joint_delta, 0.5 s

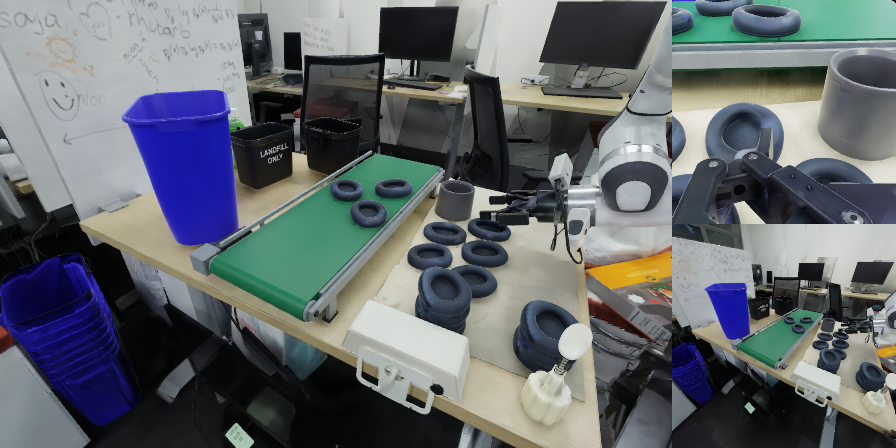R joints -17 41 -19 -123 119 108 22, 598 -208 69, 87 38 -31, 40 -92 0, 89. Camera 180 481 465, 72 -45 -53, -53 -85 0

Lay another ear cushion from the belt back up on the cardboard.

R529418495474437566618499
